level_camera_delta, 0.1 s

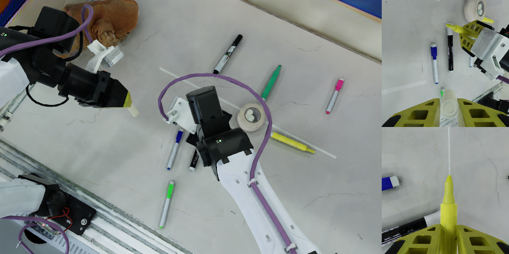R 34 694 220, -8 86 50, 47 -41 78, 14. L -142 588 224, 71 70 -13, 66 -71 -24, 14. Camera 758, 0 96 28, 100 0 0

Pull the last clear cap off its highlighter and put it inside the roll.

R491495545489489523486 L498497495500500500486
